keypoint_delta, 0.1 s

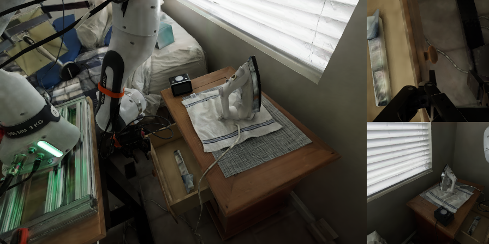R -281 663 410, 15 94 -32, -98 8 -20, 47. Camera 832, -11 73 67, 99 15 0

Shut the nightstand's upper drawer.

R515509511524488501516506509
